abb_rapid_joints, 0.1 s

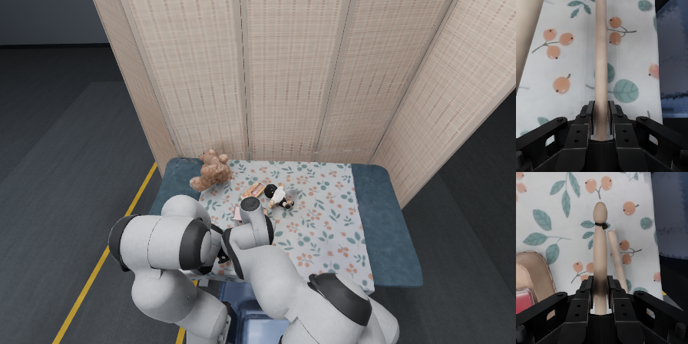R joints -36 -31 86 -148 42 135 75, 297 50 136, 0 -4 -100, -97 24 -1, 15. L joints -23 -1 17 -170 -76 152 112, 266 176 40, 0 -47 -88, -100 1 0, 15. Camera -118 16 1150, 63 3 -78, 1 -100 -2
T_ROB_R: MoveAbsJ [-35.7,-30.8,86.0,-147.5,42.5,134.6,74.7], vmax, fine, tool0;
T_ROB_R: g_MoveTo 14.6;
T_ROB_L: MoveAbsJ [-23.1,-0.7,16.6,-169.7,-76.1,151.8,112.1], vmax, fine, tool0;
T_ROB_L: g_MoveTo 14.8;

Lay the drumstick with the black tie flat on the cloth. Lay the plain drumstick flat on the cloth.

T_ROB_R: MoveAbsJ [-35.3,-30.5,85.6,-147.4,42.6,134.2,74.7], vmax, fine, tool0;
T_ROB_R: g_MoveTo 0.4;
T_ROB_L: MoveAbsJ [-23.5,2.8,16.2,-168.5,-78.7,154.1,114.6], vmax, fine, tool0;
T_ROB_L: g_MoveTo 0.1;
